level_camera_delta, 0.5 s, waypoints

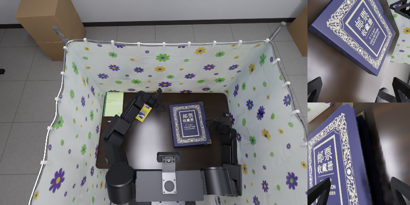R 391 1176 353, -40 72 57, 83 55 -10, 80. L 37 1097 435, 70 68 -23, 46 -67 -58, 96. Camera 1289, -1 92 40, 100 1 0

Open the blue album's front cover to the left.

R498501499500499500499 L528436512490436479483
